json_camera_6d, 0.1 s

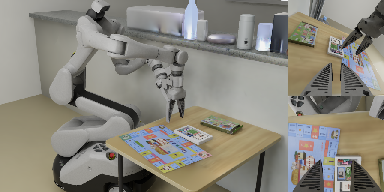R 166 115 1832, 0 94 34, 78 -21 59, 90. L 158 34 1982, 28 79 -55, -69 -23 -68, 26. Base. Camera 828, 0 -94 -34
{"right": {"position": [0.166, 0.115, 1.832], "rotation": [-0.625, -0.271, 0.732, 0.781, -0.213, 0.587], "gripper": 0.090}, "left": {"position": [0.158, 0.034, 1.982], "rotation": [0.667, -0.570, -0.480, -0.691, -0.233, -0.684], "gripper": 0.026}, "base": [0.000, 0.000, 0.000]}

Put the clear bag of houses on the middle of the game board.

{"right": {"position": [0.166, 0.115, 1.831], "rotation": [-0.624, -0.270, 0.733, 0.781, -0.212, 0.587], "gripper": 0.091}, "left": {"position": [0.158, 0.034, 1.981], "rotation": [0.667, -0.570, -0.481, -0.692, -0.233, -0.683], "gripper": 0.027}, "base": [0.010, 0.000, 0.000]}
